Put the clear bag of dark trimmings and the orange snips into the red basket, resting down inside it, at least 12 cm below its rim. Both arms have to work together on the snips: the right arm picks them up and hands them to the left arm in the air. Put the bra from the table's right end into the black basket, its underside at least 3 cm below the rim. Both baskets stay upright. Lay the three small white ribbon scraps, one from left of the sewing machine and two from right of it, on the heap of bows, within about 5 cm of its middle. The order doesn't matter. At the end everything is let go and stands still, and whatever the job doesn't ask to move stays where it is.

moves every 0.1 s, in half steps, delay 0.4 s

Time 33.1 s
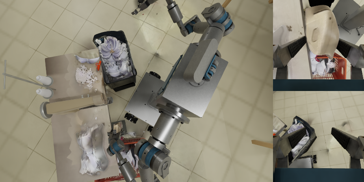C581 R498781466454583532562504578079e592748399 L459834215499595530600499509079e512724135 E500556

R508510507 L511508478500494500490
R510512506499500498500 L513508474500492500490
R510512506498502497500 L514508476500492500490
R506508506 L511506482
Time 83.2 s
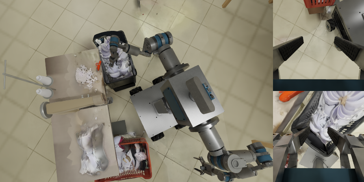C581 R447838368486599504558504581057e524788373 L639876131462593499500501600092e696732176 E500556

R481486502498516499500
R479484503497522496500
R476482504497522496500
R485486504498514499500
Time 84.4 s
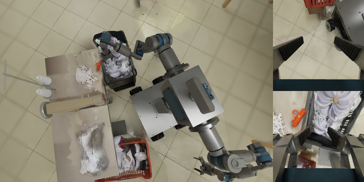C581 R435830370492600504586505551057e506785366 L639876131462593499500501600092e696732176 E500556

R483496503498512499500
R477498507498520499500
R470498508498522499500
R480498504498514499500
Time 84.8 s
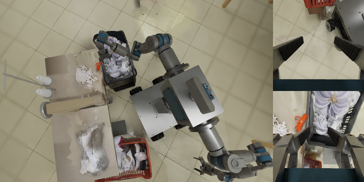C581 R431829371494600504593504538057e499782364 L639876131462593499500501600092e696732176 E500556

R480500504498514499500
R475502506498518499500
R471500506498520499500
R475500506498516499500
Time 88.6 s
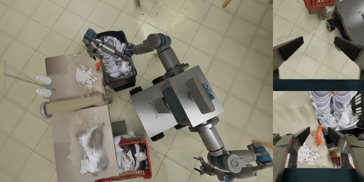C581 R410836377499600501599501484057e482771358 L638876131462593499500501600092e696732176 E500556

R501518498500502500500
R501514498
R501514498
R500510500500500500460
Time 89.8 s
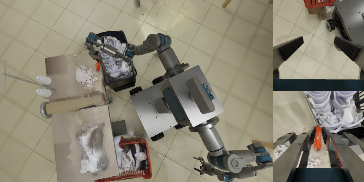C581 R411846376499600501598501479021e484773357 L638876131462593499500501600092e696732176 E500556

R500470500
R500480500
R500480500
R500474500
R499470502
R499480502
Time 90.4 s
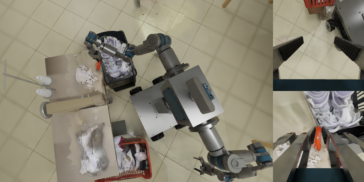C581 R412842375500600500598500479021e484773357 L638876131462593499500501600092e696732176 E500556

R498492499
hold
hold
hold
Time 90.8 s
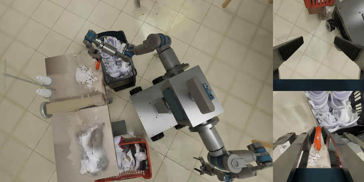C581 R412838375500600500598500479021e483772357 L638876131462593499500501600092e696732176 E500556

R505498494500498500490 L490496506500500500470
R511498485500496500490 L481492513501502503470
R514500480500494500490 L479492517501504503478
R516500481500494500490 L479492517
R510500487 L486494511
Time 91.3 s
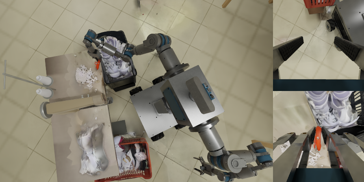C581 R411837375500600501598500479021e483772357 L638876132462593499500501600088e696732176 E500556

R510500487498496499490 L486494511499504502500
R512498484500494500490 L481492513
R516498481 L477492516501504503500
R516500481500494500490 L477492516
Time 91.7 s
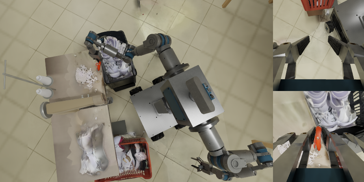C581 R414837372500600501598501482021e485773356 L634875135461592500502500600060e696731176 E500556

R510500487 L486494511e500506513
R509500486500496500490 L486494511e499506515
R512500484 L480492515501502503500
R516500481500494500490 L478490514
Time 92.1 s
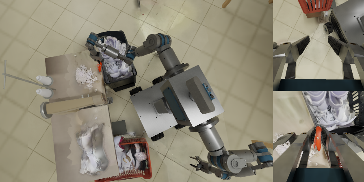C581 R417837369500600501599501486021e487775354 L630873137460592501504500600060e697731177 E500556

R516500481500494500490 L477492516501504503500
R509500486 L484494510
R509498486498496499490 L486494511e498508514
R512498484500494500490 L481492513500502500500e498510519
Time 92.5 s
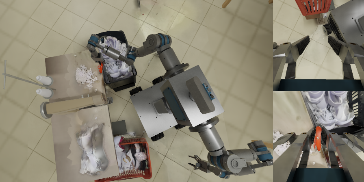C581 R418837366500600501599501488021e489776353 L627872140459591502505500600060e697732178 E500556

R515500483500494500490 L477492516501504503500
R516500481 L477492516
R510500487500496500490 L484494510
R510500487 L484494510499502502500
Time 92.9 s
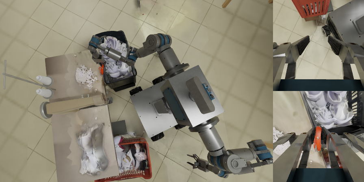C581 R421837362500600501600500492021e491778351 L622871143458591503507500600060e697732180 E500556

R512498484500496500490 L480492515
R514498480500494500490 L479490517502504501500
R514500480500494500490 L479492517
R510500487 L484494510e497510516
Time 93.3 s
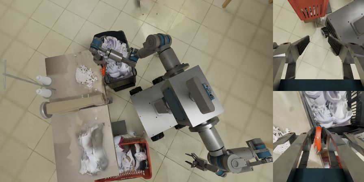C581 R424837359500600501600500495021e493779350 L618869146457590504509499600060e696733182 E500556

R510500487500496500490 L482494509499502502500
R512500484500494500490 L480494515500502504500
R516498481501494498490 L477492516
R516498481500494500490 L477490516501504503500
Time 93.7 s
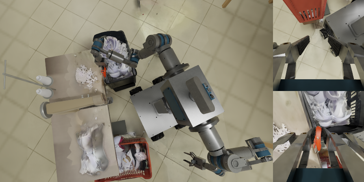C581 R426837356499600501600501499021e495780348 L614868149457590506511498599060e696734183 E500556

R509500486 L484494510
R510500487500496500490 L486494511e486520533
R512498484 L481492513e484518539
R515498483500496500490 L475488515501502503500
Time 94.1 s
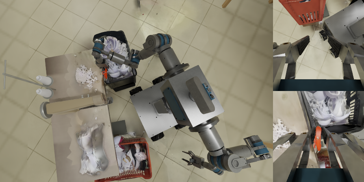C581 R429836352500600501600500503021e497781347 L610866152455589506512499599060e695736186 E500556

R516498481500494500490 L475490515
R510498487 L484494510
R509498486500496500490 L484492510499502502500e493498506
R512500484500494500490 L480490515499504502500e494496499
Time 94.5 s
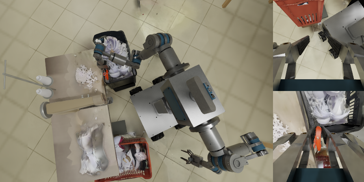C581 R431837349500600501600500506021e500780346 L606865155454589508514498599060e694739191 E500556

R516498481500494500490 L477488516
R516496481500494500490 L475490515502502501500
R510498487 L484492510
R510500487500496500490 L484494510501502503500e493500506
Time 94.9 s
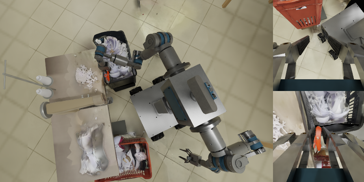C581 R434837346500600501600500509021e503779345 L603864157453588509515498599060e691740194 E500556

R512498484 L478492514e500488491
R513496482498496499490 L477488516499504502500
R513498482500494500490 L477490516
R510498487 L484492510
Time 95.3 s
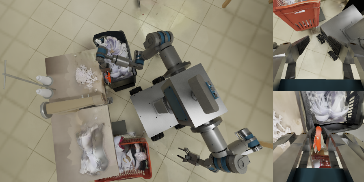C581 R436837343500600501599500513021e507778343 L598863160452587510517498599060e689742197 E500556

R510498487500496500490 L484492510501502503500e494500504
R512498484500494500490 L480492515e493498501
R516500481500494500490 L477490516500502500500
R516498481500494500490 L477488516499504502500
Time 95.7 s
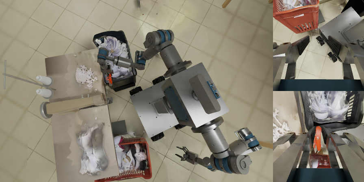C581 R439836339500600501599500516021e510776342 L594861163452587511519498598060e687742198 E500556

R510498487 L482492509
R510498487500496500490 L484494510502502501500e491502505
R512498484 L478492514e494496493
R515498483500496500490 L477488516499504502500
